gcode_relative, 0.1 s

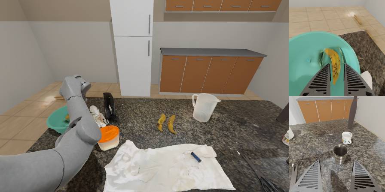R 137 -690 121, 73 -26 -63, -33 -94 1, 101. L 513 506 72, 34 46 -82, 91 -38 16, 43. Base. Camera -115 23 612, 84 1 -54, 1 -100 0

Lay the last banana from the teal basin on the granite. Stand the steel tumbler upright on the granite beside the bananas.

T1 G91 G1 X6.3 Y-5.5 Z-5.8 A0.4 B0.6 C-0.4 S100.8
T2 G91 G1 X6.3 Y-3.1 Z-0.6 A-1.2 B0.9 C0.9 S43.5
